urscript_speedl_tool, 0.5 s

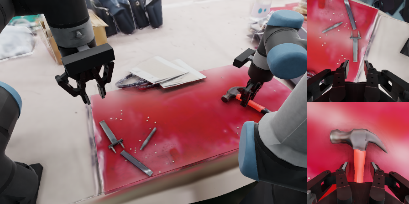R 333 510 498, -1 100 0, 73 1 69, 45. L -159 347 362, 0 100 0, -83 0 -56, 32. Camera 534, -1 72 69, 100 2 0

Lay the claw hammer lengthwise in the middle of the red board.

speedl(in_tool([0.000, -0.001, 0.001, 0.00, 0.00, 0.00]), a=5) # right
rq_move(240) # right
speedl(in_tool([0.000, 0.000, 0.000, 0.00, 0.00, 0.00]), a=5) # left
rq_move(159) # left
